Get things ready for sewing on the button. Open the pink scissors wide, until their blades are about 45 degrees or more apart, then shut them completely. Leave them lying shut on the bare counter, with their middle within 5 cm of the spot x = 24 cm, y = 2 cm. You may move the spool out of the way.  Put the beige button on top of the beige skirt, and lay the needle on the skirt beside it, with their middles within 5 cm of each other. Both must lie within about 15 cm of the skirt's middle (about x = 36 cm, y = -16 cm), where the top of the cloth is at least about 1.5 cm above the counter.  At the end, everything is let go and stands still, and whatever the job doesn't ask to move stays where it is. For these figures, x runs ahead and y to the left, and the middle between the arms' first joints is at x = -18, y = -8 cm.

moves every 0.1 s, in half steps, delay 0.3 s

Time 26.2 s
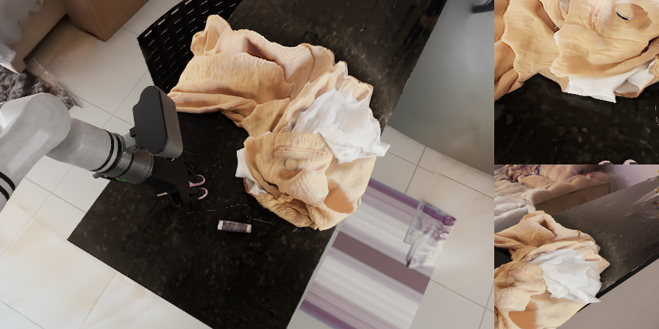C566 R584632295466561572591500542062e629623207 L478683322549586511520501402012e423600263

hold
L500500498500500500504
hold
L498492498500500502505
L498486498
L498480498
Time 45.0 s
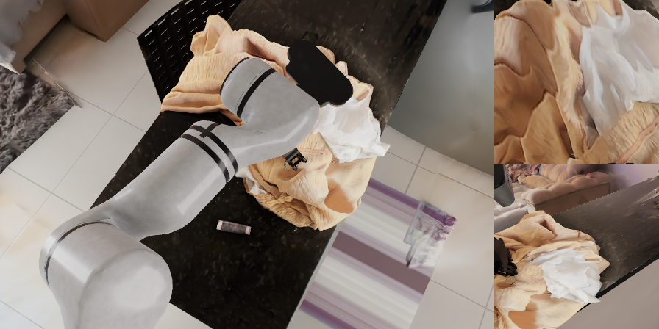C566 R584632295466561572591500542062e629623207 L514670333513595530564515425012e468585267

L481428453500500500519
L473430435500500500528
L469436427502500498518
L479458450502502498526
L491476478502502498517
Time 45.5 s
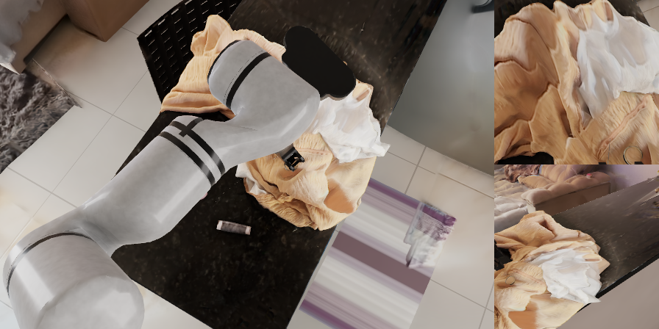C566 R584632295466561572591500542062e629623207 L510656325513595529565514425037e464577262

L496490489500500500510
L498492488
L500492488
L501494492
L503496496
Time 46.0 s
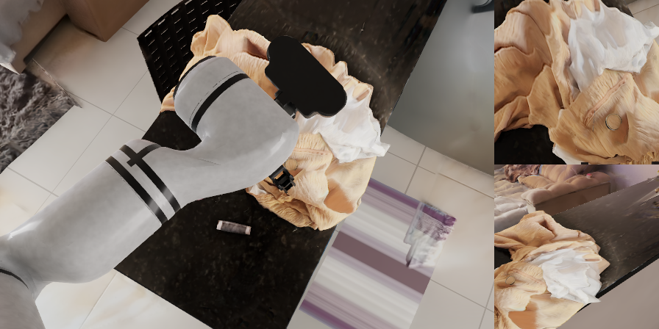C566 R584632295466561572591500542062e629623207 L506651317513595530565514425062e457570256

L502498498
L503498496
hold
hold
hold
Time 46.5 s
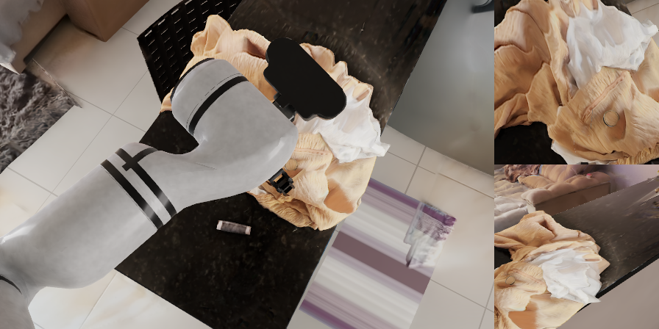C566 R584632295466561572591500542062e629623207 L506650316513595529565514425062e456569255

hold
hold
hold
hold
hold
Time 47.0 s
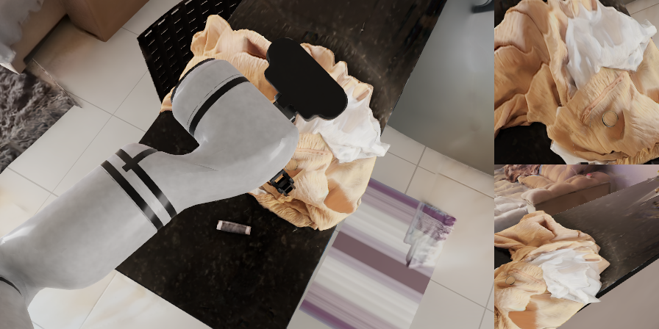C566 R584632295466561572591500542062e629623207 L506650316513595529564514425062e456569255

hold
hold
hold
hold
hold
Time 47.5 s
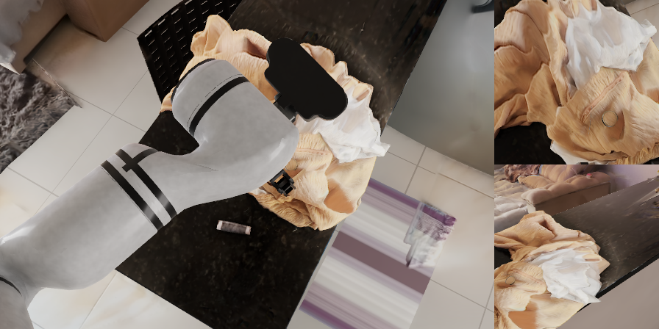C566 R584632295466561572591500542062e629623207 L506650316513595529564514425062e456569255

hold
